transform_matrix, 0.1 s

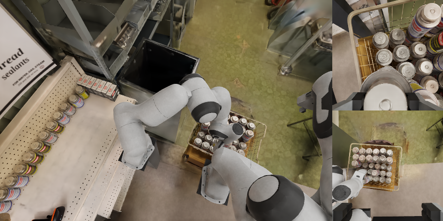R 311 -454 429, 0 0 -100, -1 -100 0, 78. L 231 -243 -95, -4 4 -100, 94 -34 -5, 43. Camera -137 25 1029, 37 14 -92, 36 -93 0
right matrix: 1.000 -0.010 -0.004 0.311 -0.010 -1.000 -0.003 -0.454 -0.004 0.003 -1.000 0.429; gripper: 0.078
left matrix: 0.338 0.940 -0.041 0.231 0.941 -0.337 0.037 -0.243 0.021 -0.051 -0.998 -0.095; gripper: 0.043

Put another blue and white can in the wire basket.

left matrix: 0.337 0.941 -0.038 0.228 0.941 -0.336 0.037 -0.248 0.022 -0.048 -0.999 -0.127; gripper: 0.029
